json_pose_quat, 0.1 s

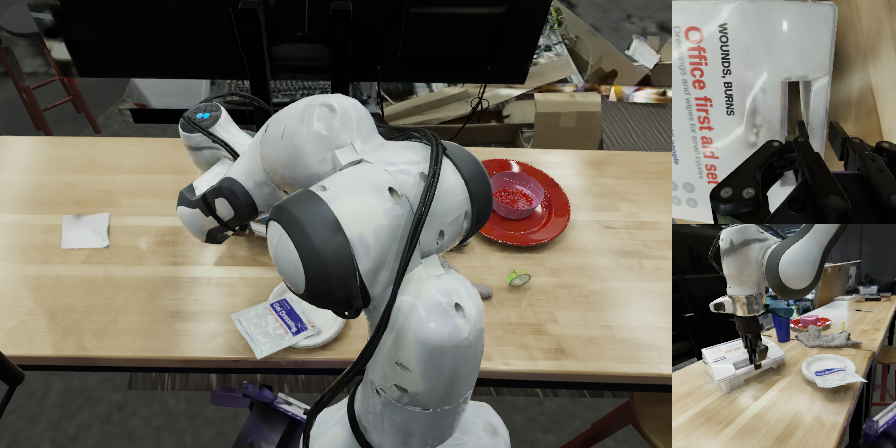R 346 439 56, 20 -2 -98, -98 -6 -20, 29. Camera -212 1 908, 58 25 -78, 41 -91 0
{"arm": {"position": [0.346, 0.439, 0.056], "rotation": [0.064, -0.724, 0.682, -0.079], "gripper": 0.029}}

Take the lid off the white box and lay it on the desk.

{"arm": {"position": [0.346, 0.442, 0.054], "rotation": [0.075, -0.724, 0.682, -0.073]}}
